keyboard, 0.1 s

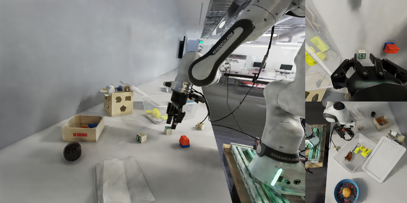R 114 310 653, -18 98 -6, 28 -1 -96, 54. Camera 358, 2 29 96, 100 -8 0

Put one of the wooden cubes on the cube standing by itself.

> f2 x1
